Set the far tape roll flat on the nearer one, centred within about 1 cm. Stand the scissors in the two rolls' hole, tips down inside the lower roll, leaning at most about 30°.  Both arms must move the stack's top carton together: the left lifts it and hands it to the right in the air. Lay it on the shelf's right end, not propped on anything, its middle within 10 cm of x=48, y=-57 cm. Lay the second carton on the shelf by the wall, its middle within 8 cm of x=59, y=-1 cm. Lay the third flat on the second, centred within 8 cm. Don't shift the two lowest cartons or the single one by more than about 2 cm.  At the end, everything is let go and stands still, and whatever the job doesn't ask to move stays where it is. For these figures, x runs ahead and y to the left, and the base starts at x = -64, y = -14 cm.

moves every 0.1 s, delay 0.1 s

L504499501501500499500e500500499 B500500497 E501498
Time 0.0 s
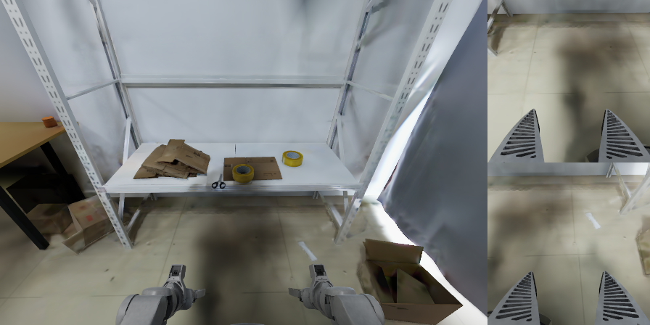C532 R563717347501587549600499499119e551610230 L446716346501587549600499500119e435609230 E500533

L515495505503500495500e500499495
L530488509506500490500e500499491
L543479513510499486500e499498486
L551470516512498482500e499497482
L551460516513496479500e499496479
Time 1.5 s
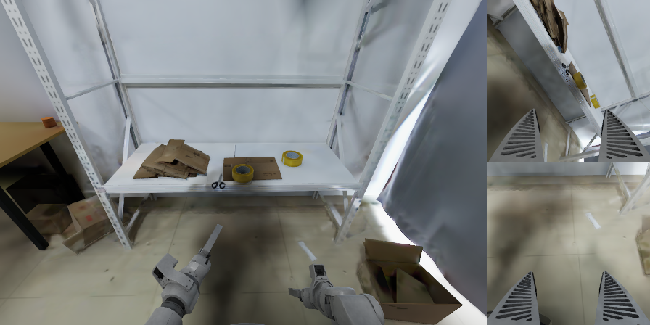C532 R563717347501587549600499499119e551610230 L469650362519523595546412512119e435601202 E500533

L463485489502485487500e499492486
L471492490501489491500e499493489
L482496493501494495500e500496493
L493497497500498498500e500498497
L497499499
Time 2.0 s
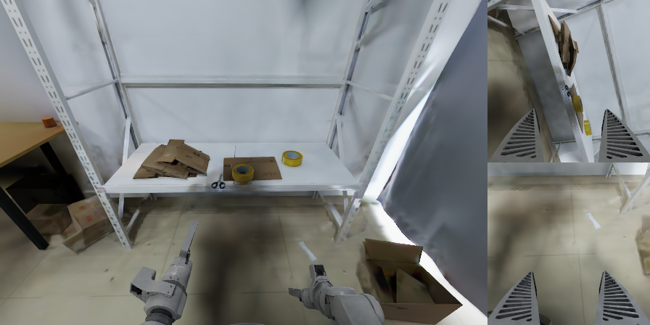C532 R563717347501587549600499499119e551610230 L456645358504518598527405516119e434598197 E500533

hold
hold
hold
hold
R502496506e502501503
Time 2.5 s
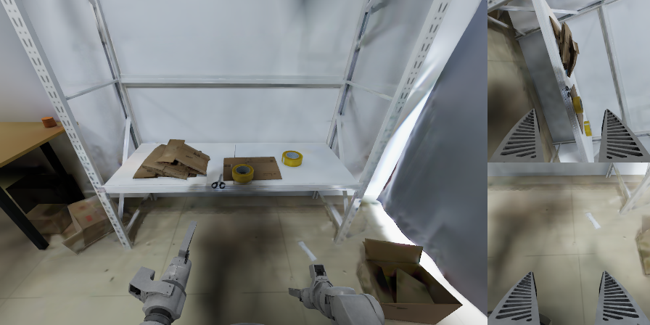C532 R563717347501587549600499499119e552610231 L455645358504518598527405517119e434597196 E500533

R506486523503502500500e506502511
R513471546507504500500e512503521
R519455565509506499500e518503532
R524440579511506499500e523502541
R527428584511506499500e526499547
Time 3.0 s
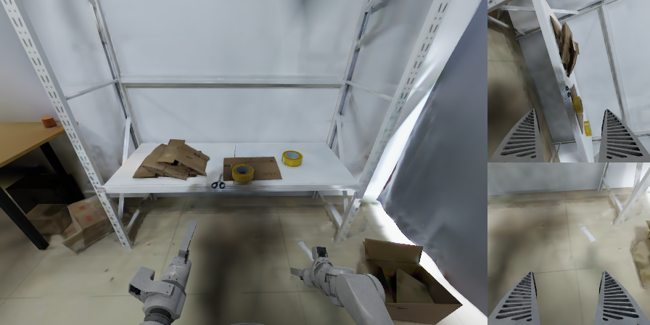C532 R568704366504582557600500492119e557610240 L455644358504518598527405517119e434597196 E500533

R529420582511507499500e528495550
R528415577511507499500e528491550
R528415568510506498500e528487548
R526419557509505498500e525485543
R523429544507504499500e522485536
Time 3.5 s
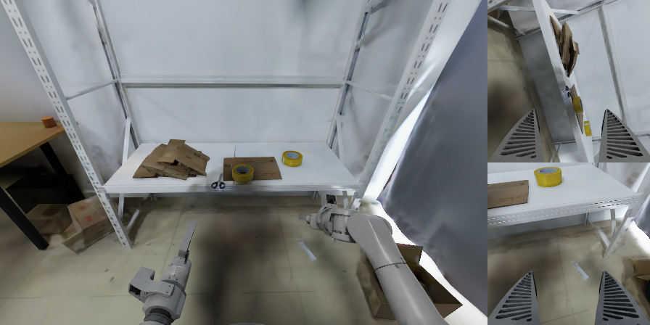C532 R580667401512572569598503480119e569607262 L455644358504518598527405517119e434597196 E500533

R517444531505502499500e517486528
R510464519503501499500e510491518
R504484509e504496508
R500495503
hold
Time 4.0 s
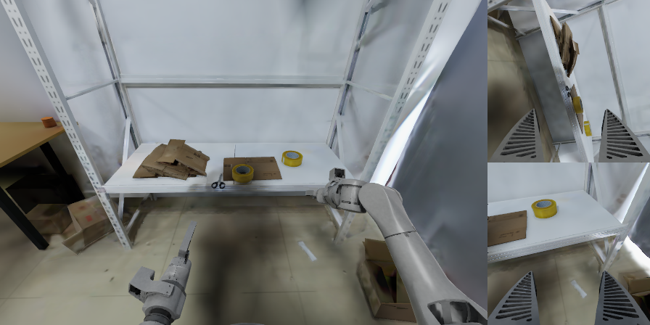C532 R586648413515567573597504477119e575603272 L455644358504518598527405517119e434597196 E500533

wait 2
B505501500
B510502500
B514503500
B518504501
B520505501
B521506500
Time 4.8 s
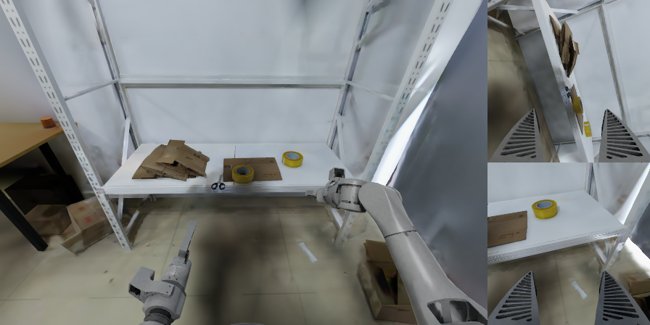C533 R587649412514567573597504478119e577604272 L456646357503519598527405517119e436599195 E500533

B521506500
B521506500
B521506500
B521506500
B521506500
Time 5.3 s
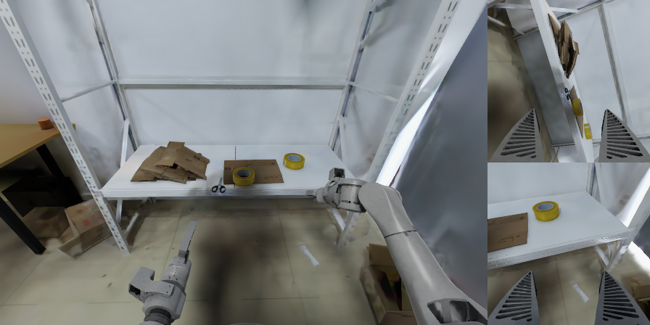C532 R588646414515567573597504477119e577601274 L457643359504519598527405517119e436596198 E500533

B522506500
B522506500
B522506500
B522506500
B521506500
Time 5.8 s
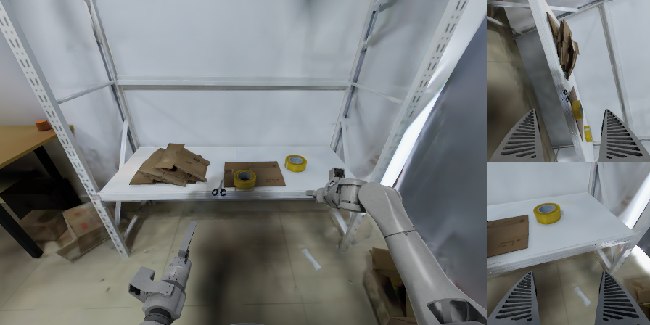C533 R586648414514567573597504478119e576603274 L455645358504519598527405517119e435598197 E500533

B521506500
B521506500
B521506500
B521506500
B521506500
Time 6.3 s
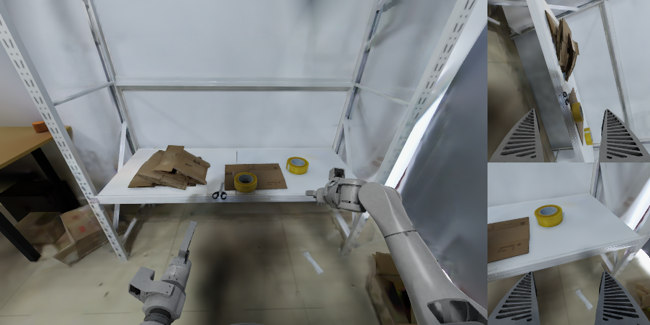C531 R583649419513567573598504479119e575604278 L453646361502519598526405517119e436598199 E500533

B521506500
B521506500
B522506501
B522506501
B522506500
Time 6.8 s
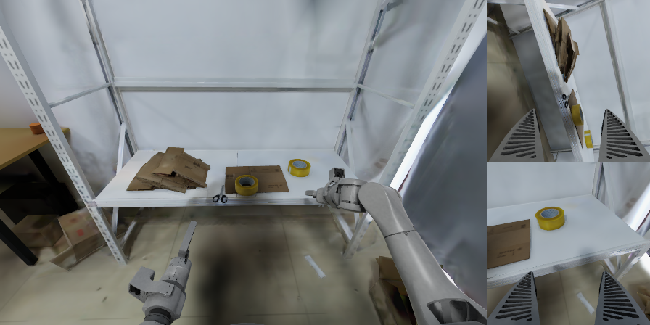C532 R588647413514567573597504477119e578602273 L458644358504519598527405517119e438597197 E500533

B522506500
B521507500
B521507500
B521506500
B521506500
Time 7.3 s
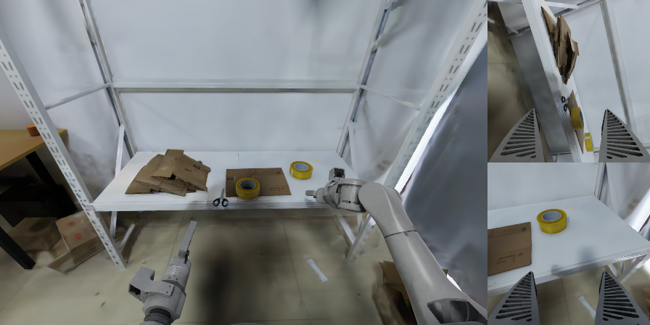C533 R585648415514567573598504478119e576603275 L455645359503519598526405517119e436597197 E500533

B521506500
B521506500
B521506500
B522506500
B522506500
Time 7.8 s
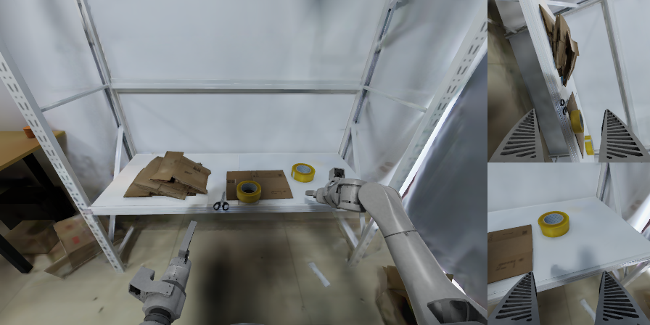C533 R587648412514567573597504478119e578603272 L457645356503519598527405517119e438598195 E500533

B522506500
B522506500
B521506500
B521506501
B521506501
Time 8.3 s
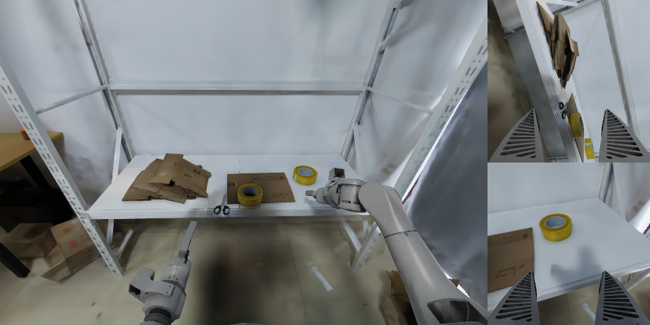C532 R588648415514567573597504478119e579602275 L458644359503519598527405517119e439597197 E500533

B521506500
B521506500
B521506500
B521506500
B521506500
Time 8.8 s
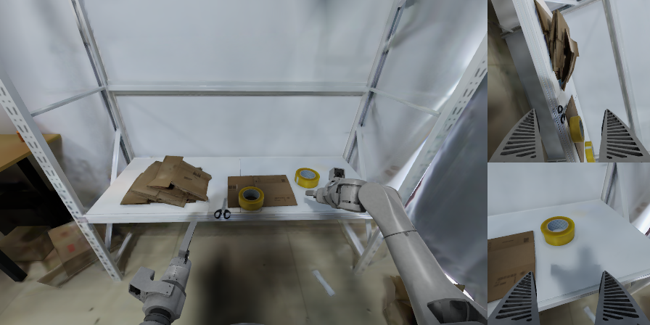C533 R585649416514567573597504478119e576604275 L455646360503519598527405517119e436598198 E500533

B522506500
B522507500
B522507500
B522507500
B521506500
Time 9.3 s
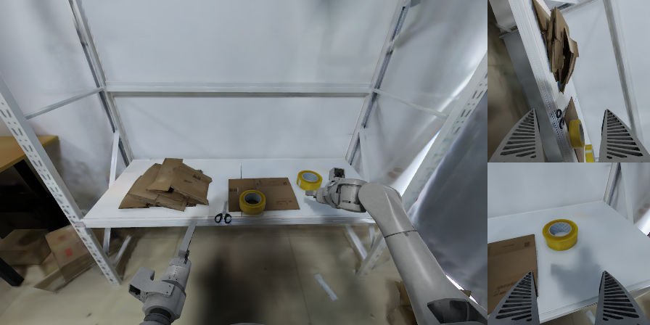C533 R582651412514567573597504478119e572606272 L452648356504519598527405517119e432601195 E500533

B521506500
B521506500
B521506501
B521506500
B521506500
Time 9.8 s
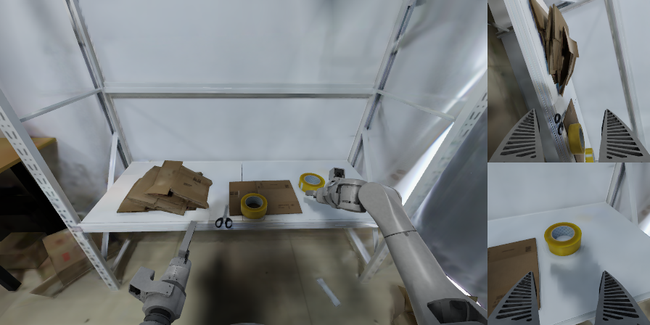C532 R586646414514567573597504477119e576601274 L455643359504519598527405517119e435595197 E500533

B521506500
B521506500
B522506500
B522506500
B522506500
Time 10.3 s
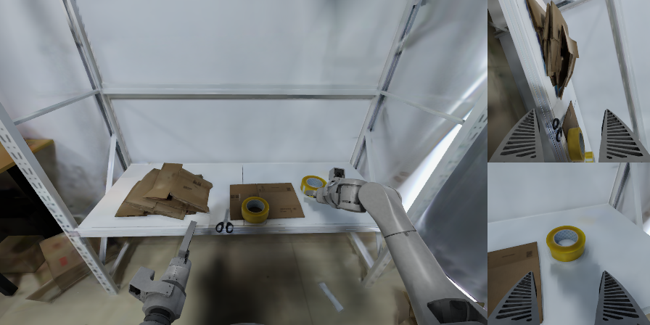C532 R586645415514567573597504478119e577600275 L456642359503519598527405517119e437595198 E500533

B522506500
B521506501
B521506501
B521506500
B521506500
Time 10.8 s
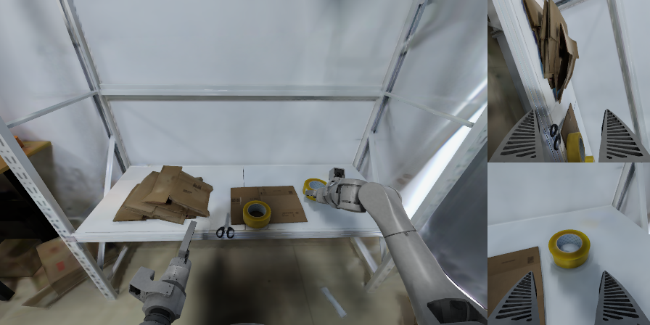C532 R586647415514567573597504478119e577602274 L456644359503519598527405517119e436597197 E500533

B521506500
B521506500
B521506500
B521506500
B522506500
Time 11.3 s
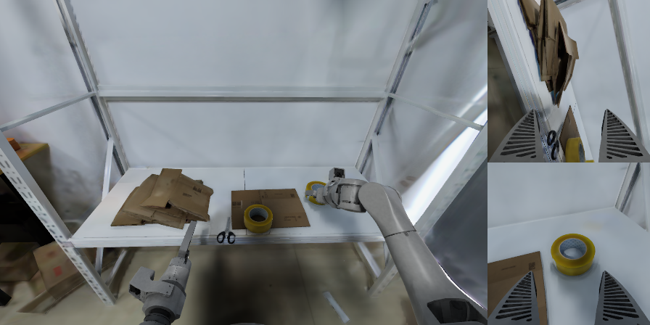C532 R585647415514567573597504478119e576602274 L455644359503519598527405517119e435597197 E500533

B522506501
B522506500
B522507500
B521507500
B521507500
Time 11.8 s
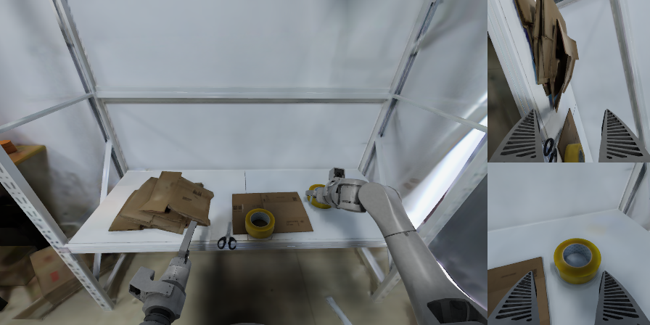C533 R587652413515567573597504477119e577607273 L457649358504519598527405517119e436602197 E500533

B521506500
B521506501
B521506500
B517505500
B512504500
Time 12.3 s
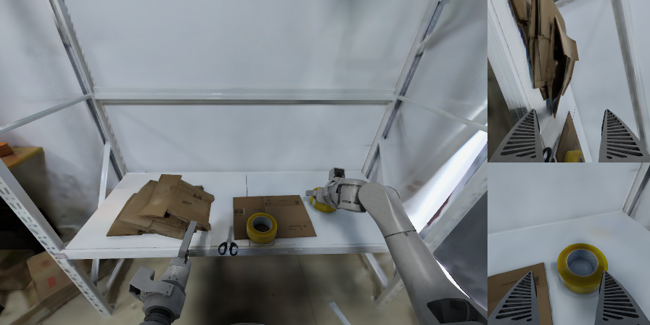C532 R585646415514567573597504477119e576600274 L455642359504519598527405517119e435595198 E500533

B507503500
hold
hold
hold
hold
R501502505499500500460
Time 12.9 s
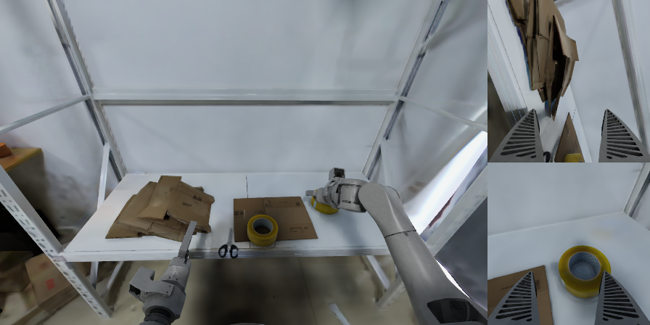C532 R586646412515567572597504476119e574601273 L455643359505519598527405517119e433596197 E500533

R501504510497500499460
R501504513497500500460
R501502515497500500480
R500503515497500500488
R499503516497500500500
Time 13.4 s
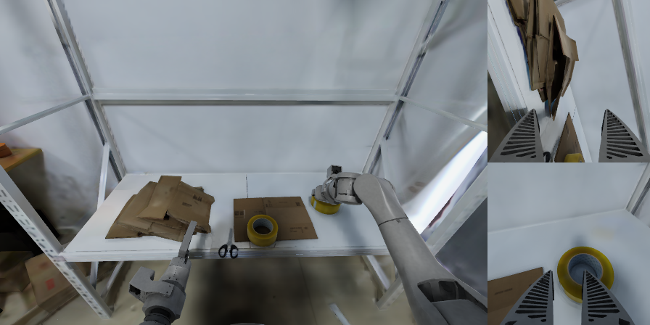C532 R587649417516571569597502476054e574597280 L455643359505519598527405517119e433596197 E500533

R500504516497500500500
R500502514
R500503513498500500500
R499506513498500500500e502487516
R499507514498500501500e502486516
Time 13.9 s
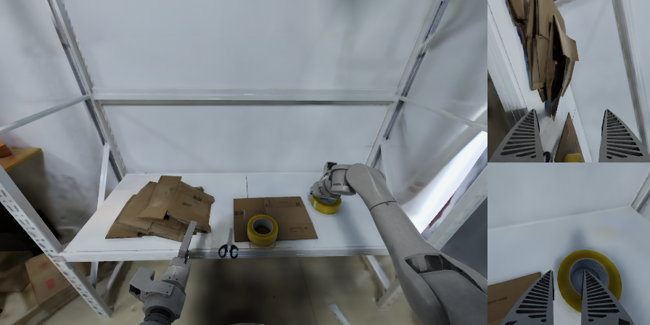C532 R587652423516574565597500476053e572592288 L455643359505519598527405517119e433596197 E500533

R505506513498501500500
R503503511
R500506508
R499511504
R499514502499500500500
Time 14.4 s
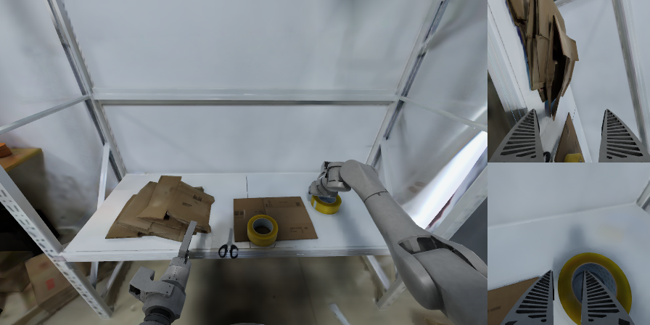C532 R588657427516576563597500476053e572588294 L455643359505519598527405517119e433596197 E500533

R499512502
R498510503
R498511502
R498507501501499501460
R499502501501499501460
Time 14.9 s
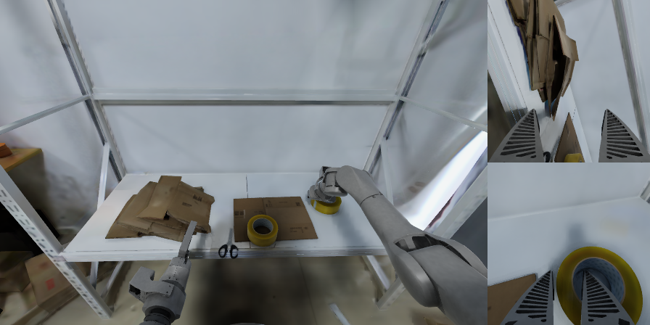C532 R588663428516577562597499476053e571587294 L455643359505519598527405517119e433596197 E500533

R501501500500500500465
R500502499500500500465
R500503499500500500465
R500496499
R500489499
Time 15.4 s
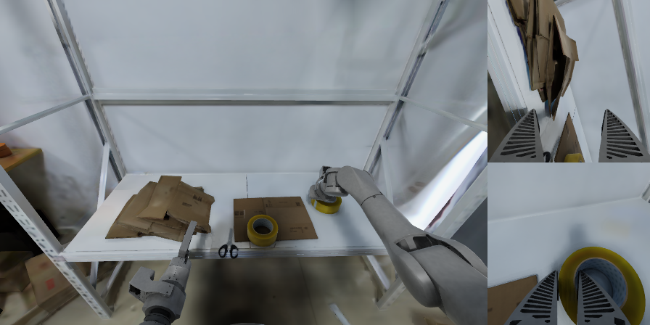C532 R587662428515576563597500476036e571587294 L455643359505519598527405517119e433596197 E500533

R498472498
R496459497500500500466
R489454493500500500467
R482456489500500500467
R482470491
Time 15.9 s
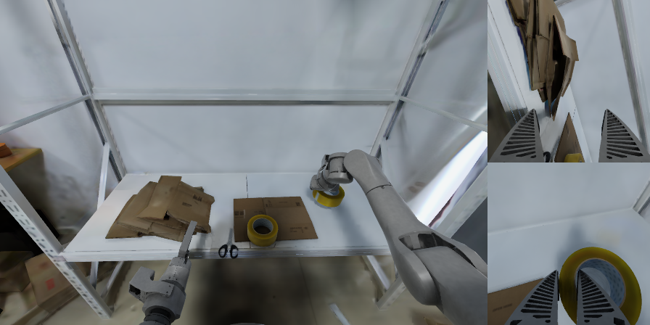C532 R585646426516577562597500476034e571587295 L455643359505519598527405517119e433596197 E500533

R486482494
R494492497
R497497499
hold
hold
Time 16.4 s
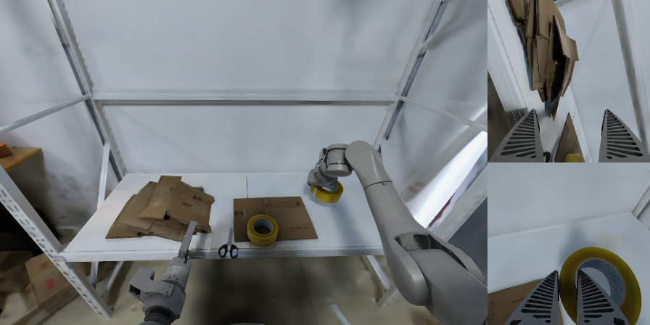C532 R581639424516577562597500476034e569587295 L455643359505519598527405517119e433596197 E500533

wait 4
R494493502502498499490e503501498
R475480505505492498490e509503495
R449468504507483495490e518504492
R423467493508475493490e526505488
R403480470506470493490e532506484
R393503440501467495490e535505480
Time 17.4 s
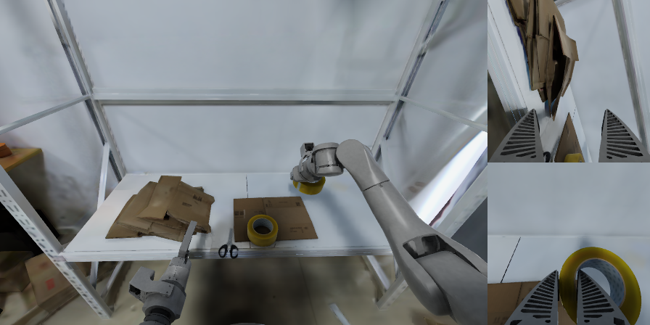C532 R553629421500570571600495505034e575589291 L455643359505519598527405517119e433596197 E500533

R400525413495467495490e536503479
R419537400492470496490e534500480
R445536409491477497490e528499483
R471524438494486499490e518499488
R492509476498495500490e509499494
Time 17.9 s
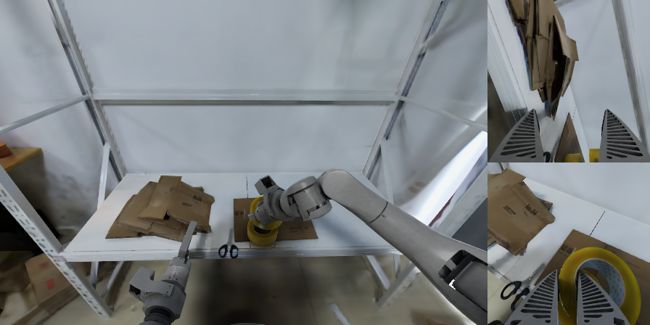C532 R509642378471578555584494554034e590590282 L455643359505519598527405517119e433596197 E500533

R500502496
hold
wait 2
R500505500500500499490
R500509501501500499490
R500511502
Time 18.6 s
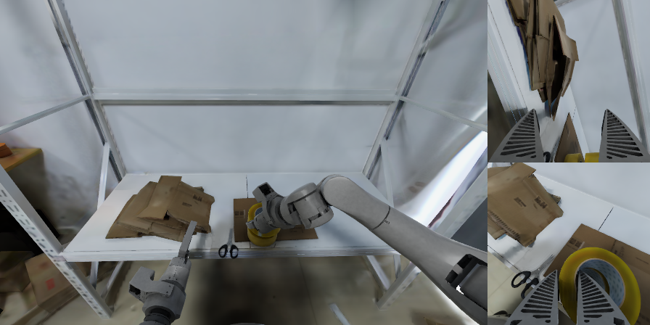C532 R508645375470579554582493556034e592590280 L455643359505519598527405517119e433596197 E500533

R499513500501500499490e506497499
R501513500e507496500
R503505506
R503502505501501500527
R502502501500500500527
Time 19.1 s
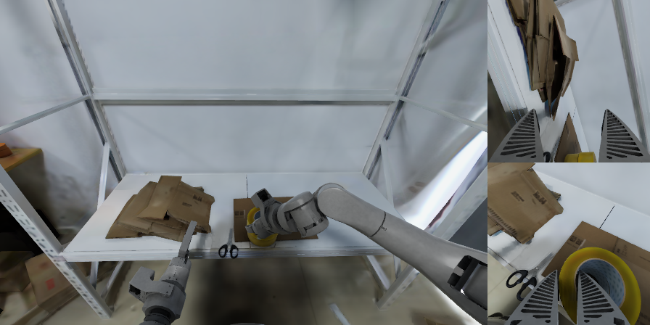C532 R508650375470578555582492556034e593590280 L455643359505519598527405517119e433596197 E500533

R502502500500500499526
R502502500500500499505
hold
hold
hold
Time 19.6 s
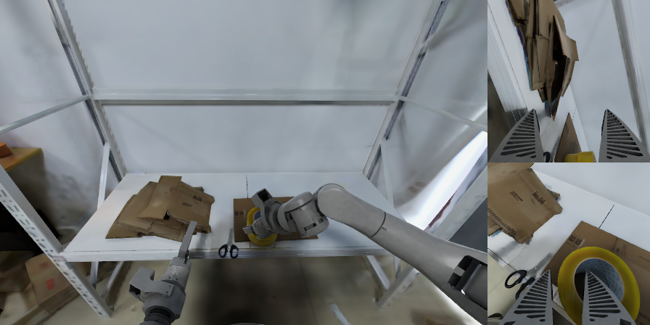C532 R508650375471578555583492556059e593590280 L455643359505519598527405517119e433596197 E500533

R500493500
R500486501
R501468502503499500495
R502457502505499500495
R509460501511497498500e524485498
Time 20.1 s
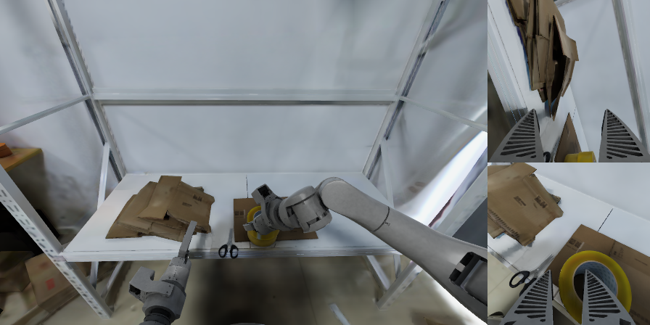C532 R508643374470578556582491556056e595589280 L455643359505519598527405517119e433596197 E500533

R514467499516495496500e535485485
R519469498519494495500
R518473495518494495500
R516477491517493496500
R516477492517493496500
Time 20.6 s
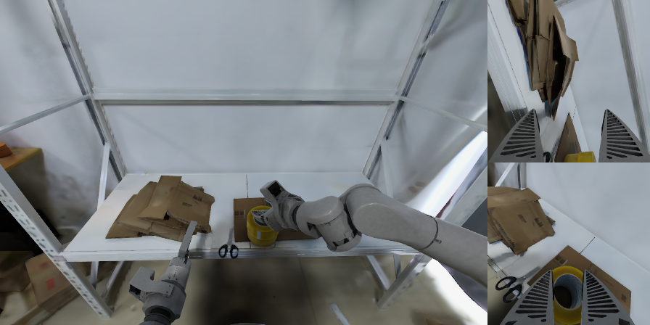C532 R515625375469560574575468557054e609582272 L455643359505519598527405517119e433596197 E500533

R517478491517494496500
R517478491517494496500
R515480491516494496500
R515482492514494496500
R510489493510496497500
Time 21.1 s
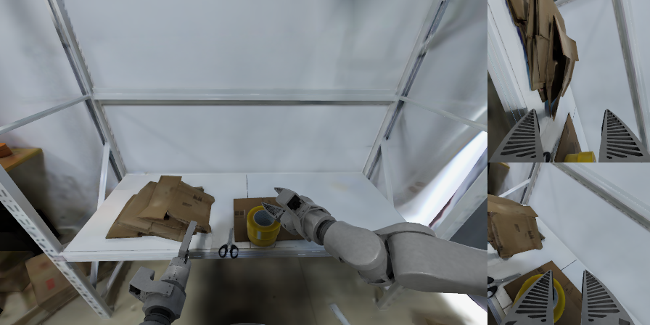C532 R523612373464537586566445551054e623571257 L455643359505519598527405517119e433596197 E500533

R507494494506498498500
R503498496
R501499498
hold
hold
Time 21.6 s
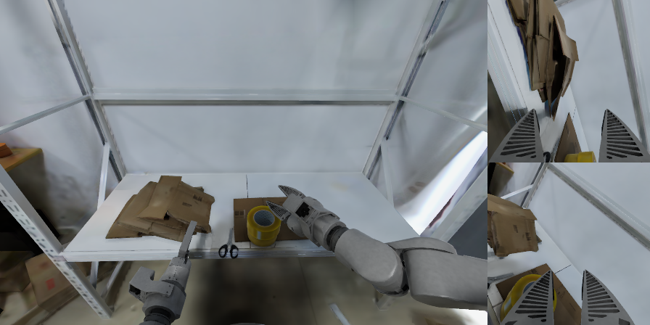C532 R525609372463531587563439548054e626565252 L455643359505519598527405517119e433596198 E500533

L501503504500500500460
L502507509500499501460
L503510511499499501461
L503509512499499501486
L503509512499499502494
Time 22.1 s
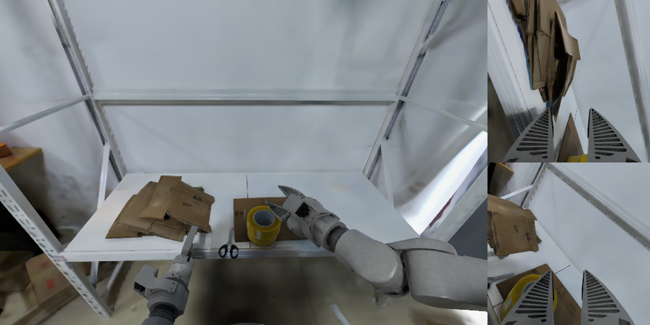C532 R525609372463531587563439548054e626565252 L456646362504519598527405518063e434598201 E500533

L503510512
L502510512499499501500
L502508511499500502500
L503508511
L503509511499499502500
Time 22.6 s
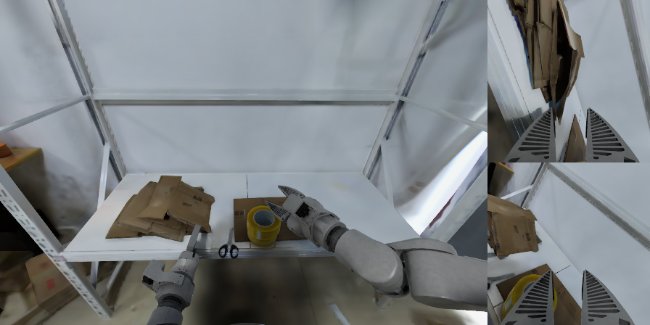C532 R525609372462531587563439548054e626565252 L457650367503521598530406519059e436601206 E500533

L503509512
L503509512498499501500
L503509512
L503507511499500502500
L502507511
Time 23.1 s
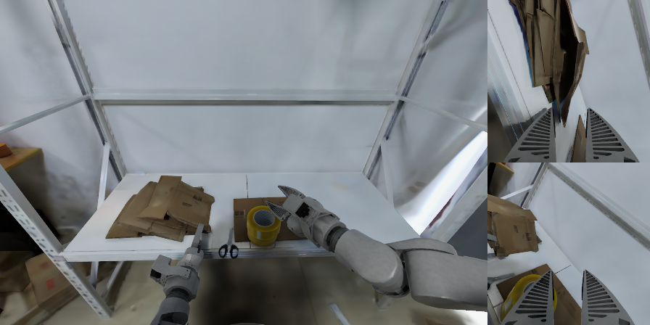C532 R525609372462531587563439548054e626565252 L459655372501524597532408522059e438604212 E500533

L502506513
L501504510
L501501511
L500501512
L500501514
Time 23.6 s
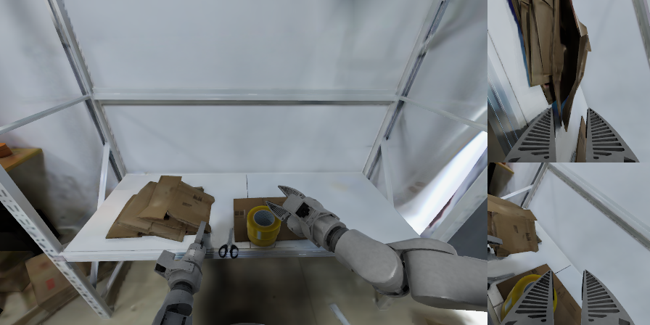C532 R525609372462531587563439548054e626565252 L459657377501524597532408522059e438606217 E500533

L500502514
L500501513
L500501512
L500501507499499500460
L500501503499499500460
